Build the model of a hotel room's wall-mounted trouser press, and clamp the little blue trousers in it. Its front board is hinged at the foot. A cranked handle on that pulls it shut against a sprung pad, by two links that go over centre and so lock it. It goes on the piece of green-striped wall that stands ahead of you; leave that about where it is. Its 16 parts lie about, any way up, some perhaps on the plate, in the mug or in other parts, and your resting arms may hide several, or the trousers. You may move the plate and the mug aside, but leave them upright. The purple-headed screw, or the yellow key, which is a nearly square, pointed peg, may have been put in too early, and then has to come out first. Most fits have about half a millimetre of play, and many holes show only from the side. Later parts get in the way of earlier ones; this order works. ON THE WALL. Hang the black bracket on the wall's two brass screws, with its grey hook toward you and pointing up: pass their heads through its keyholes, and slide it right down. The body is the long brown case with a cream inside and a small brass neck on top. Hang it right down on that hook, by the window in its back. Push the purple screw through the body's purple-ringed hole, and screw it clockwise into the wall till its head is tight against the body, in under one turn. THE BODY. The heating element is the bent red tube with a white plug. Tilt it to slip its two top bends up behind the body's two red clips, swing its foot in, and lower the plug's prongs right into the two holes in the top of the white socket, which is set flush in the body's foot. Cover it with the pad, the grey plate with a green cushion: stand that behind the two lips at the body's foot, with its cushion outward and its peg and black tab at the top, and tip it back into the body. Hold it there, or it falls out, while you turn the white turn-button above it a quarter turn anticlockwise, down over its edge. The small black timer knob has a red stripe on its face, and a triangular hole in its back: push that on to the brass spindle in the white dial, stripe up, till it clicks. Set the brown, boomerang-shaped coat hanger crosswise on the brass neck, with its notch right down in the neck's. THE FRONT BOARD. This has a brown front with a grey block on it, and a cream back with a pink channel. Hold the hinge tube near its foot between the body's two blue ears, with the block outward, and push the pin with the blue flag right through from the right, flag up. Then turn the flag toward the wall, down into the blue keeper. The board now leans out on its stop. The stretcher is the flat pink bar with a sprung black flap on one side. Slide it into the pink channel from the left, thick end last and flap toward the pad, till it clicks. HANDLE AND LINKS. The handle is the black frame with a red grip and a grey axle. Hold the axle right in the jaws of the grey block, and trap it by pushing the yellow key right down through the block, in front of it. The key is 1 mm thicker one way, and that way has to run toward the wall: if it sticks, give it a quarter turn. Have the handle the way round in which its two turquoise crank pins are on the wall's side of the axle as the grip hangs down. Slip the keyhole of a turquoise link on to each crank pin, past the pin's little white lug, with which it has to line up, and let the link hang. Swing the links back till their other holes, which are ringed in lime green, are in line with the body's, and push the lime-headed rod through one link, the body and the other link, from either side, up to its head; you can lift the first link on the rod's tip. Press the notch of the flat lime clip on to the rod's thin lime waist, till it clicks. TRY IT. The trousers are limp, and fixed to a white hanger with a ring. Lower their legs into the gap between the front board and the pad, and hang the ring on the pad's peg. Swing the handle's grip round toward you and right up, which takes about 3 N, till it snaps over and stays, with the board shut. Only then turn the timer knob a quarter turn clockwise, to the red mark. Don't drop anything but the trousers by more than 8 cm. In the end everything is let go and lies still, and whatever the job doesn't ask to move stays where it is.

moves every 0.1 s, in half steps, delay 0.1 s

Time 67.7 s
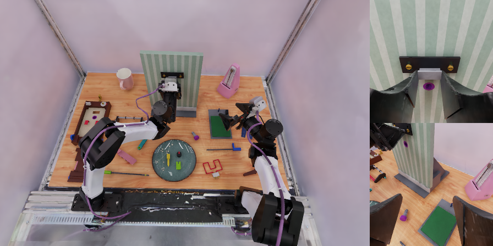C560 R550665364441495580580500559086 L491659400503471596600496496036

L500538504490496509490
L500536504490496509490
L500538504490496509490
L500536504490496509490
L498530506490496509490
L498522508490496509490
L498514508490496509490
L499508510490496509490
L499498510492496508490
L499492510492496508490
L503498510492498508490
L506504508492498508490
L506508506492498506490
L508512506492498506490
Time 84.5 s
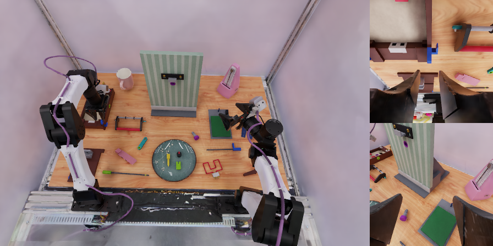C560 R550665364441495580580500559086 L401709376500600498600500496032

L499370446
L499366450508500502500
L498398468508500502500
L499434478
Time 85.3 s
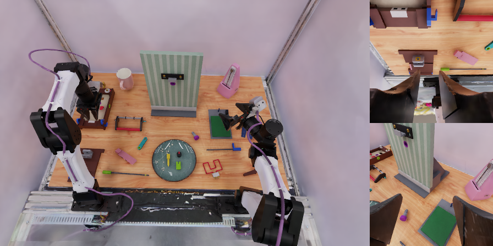C560 R550665364441495580580500559086 L401692367500600496600500496032

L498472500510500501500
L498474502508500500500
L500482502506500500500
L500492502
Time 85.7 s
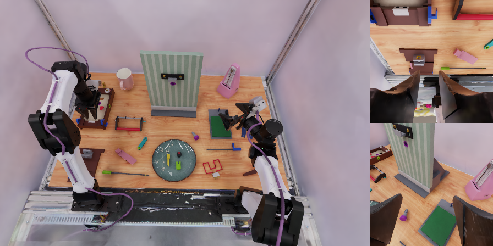C560 R550665364441495580580500559086 L401689367500600499600500496032

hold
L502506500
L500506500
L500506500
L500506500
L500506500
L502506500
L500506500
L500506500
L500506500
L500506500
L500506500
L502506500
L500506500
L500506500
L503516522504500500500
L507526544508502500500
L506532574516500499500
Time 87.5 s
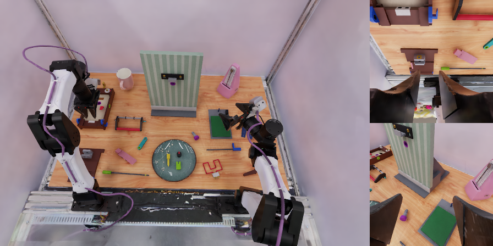C560 R550665364441495580580500559086 L400688367500600500600500496032

L507534596522500499500
L506522600526500499500
L510516604530500498500
L514514605532500496500
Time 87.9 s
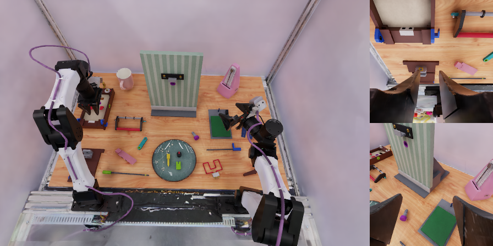C560 R550665364441495580580500559086 L399694377499600505600501496032

L516516603530500496500
L516526597528500496500
L515532585524498497500
L516530575522498497500
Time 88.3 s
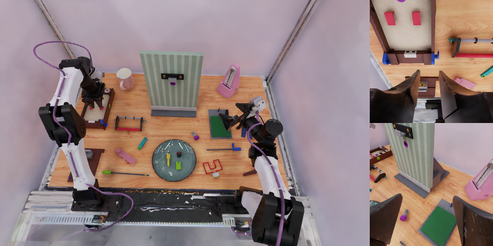C560 R550665364441495580580500559086 L399699388500599514600501495032

L516526569520498497500
L515514557518498497500
L515512549516498497500
L514508543516498497500
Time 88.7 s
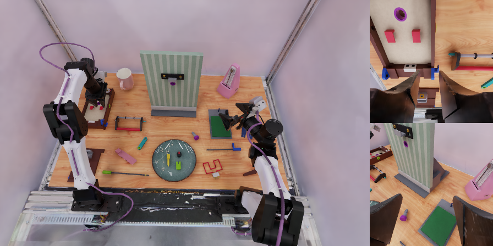C560 R550665364441495580580500559086 L400704394500598518600501496032

L514508539516498497500
L514514535512498497500
L516520529510498495500
L515524525508498496500
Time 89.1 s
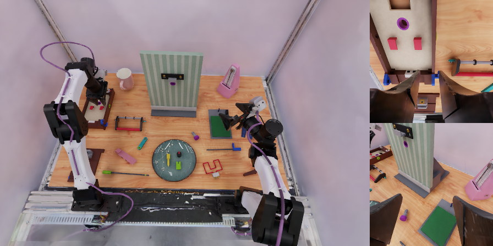C560 R550665364441495580580500559086 L400705397499598522600502496032

L515526525506498496500
L515520523506498496500
L515514521506498496500
L515506519506498496500
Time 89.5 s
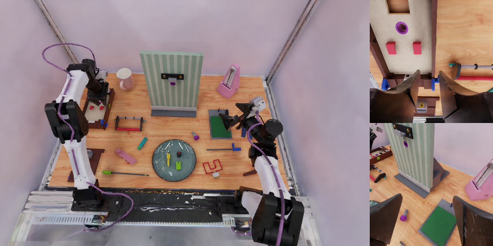C560 R550665364441495580580500559086 L400708398500598522600501496032

L515502517508498498500
L515502517506498498500
L515502515506498498500
L513500513506500498500
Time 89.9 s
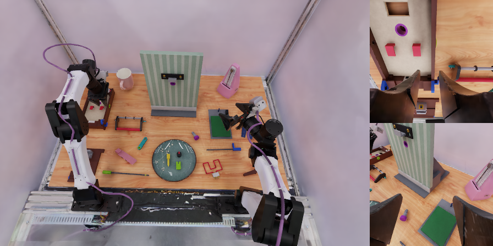C560 R550665364441495580580500559086 L400708399500597523600501496032

L509500512
L504500506
hold
hold
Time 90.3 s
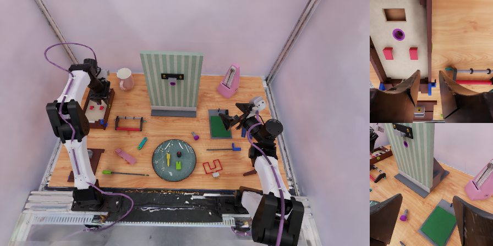C560 R550665364441495580580500559086 L402708400501597526600500496032

hold
hold
hold
hold
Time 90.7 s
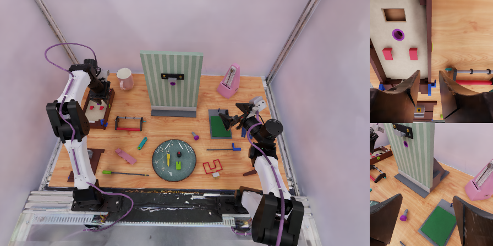C560 R550665364441495580580500559086 L402709400501597525600500497032

hold
L498520502
L498538506
L498538508
L497538512
L497536516
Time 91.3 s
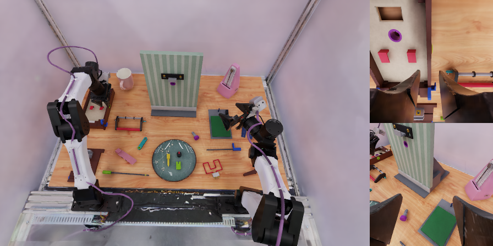C560 R550665364441495580580500559086 L402713400501597524600500497032

L497536514
L497534512
L497526510
L499520510
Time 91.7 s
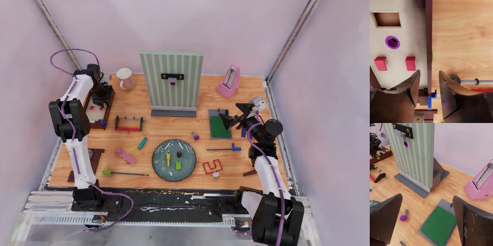C560 R550665364441495580580500559086 L402717401501597524600500497032

L499520510
L498522508
L498526506
L498526504
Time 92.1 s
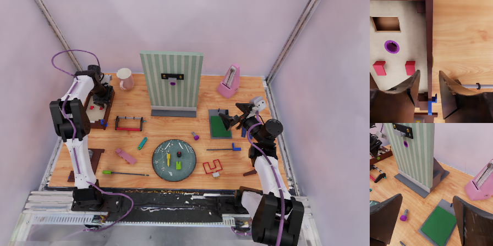C560 R550665364441495580580500559086 L401719402501597525600500497032

L498520504
L498512504
L498508504
L498506504
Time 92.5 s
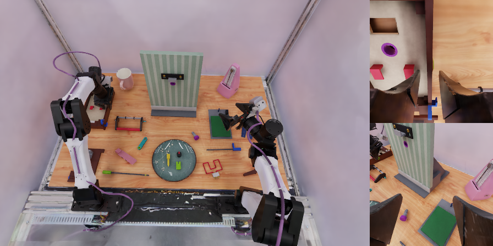C560 R550665364441495580580500559086 L401721402501597525600500497032

L498506504
L498506502
L498506502
hold
hold
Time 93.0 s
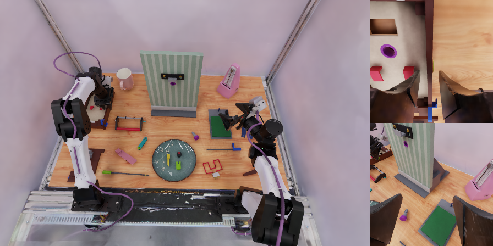C560 R550665364441495580580500559086 L401722402501597525600500497032

hold
hold
L500498502500498500468
L500498500500498500468
L500498500500498500479
